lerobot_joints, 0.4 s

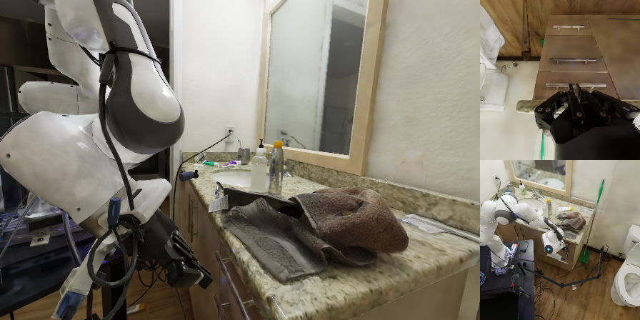R joints -105 32 7 -125 83 146 -145, 575 10 -48, 36 56 -75, -85 53 -1, 12. Camera 810 -222 217, -57 81 -14, 81 58 4
{"j1.pos": -105.0, "j2.pos": 31.7, "j3.pos": 7.1, "j4.pos": -124.7, "j5.pos": 82.7, "j6.pos": 145.7, "j7.pos": -144.6, "grip.pos": 14}

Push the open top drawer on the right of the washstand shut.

{"j1.pos": -105.5, "j2.pos": 23.1, "j3.pos": 5.7, "j4.pos": -131.8, "j5.pos": 78.0, "j6.pos": 144.2, "j7.pos": -140.6, "grip.pos": 80}
